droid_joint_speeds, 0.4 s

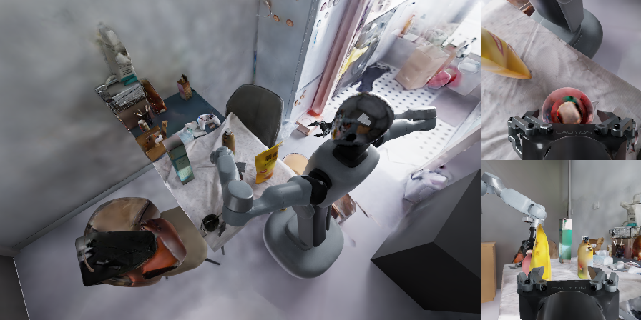R joints -147 21 79 113 72 37 -59, 276 -228 199, 41 91 0, 91 -41 0, 79. L joints 90 30 -42 -112 -18 -29 63, 303 318 96, -21 -16 -97, -58 81 0, 100. Camera -98 659 1201, 41 -35 -84, -65 -76 0

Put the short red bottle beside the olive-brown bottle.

[0.00, 0.00, 0.00, 0.00, 0.00, 0.00, 0.00, 0.20, 0.02, -0.04, -0.04, -0.01, 0.01, 0.03, 0.04, 0.60]
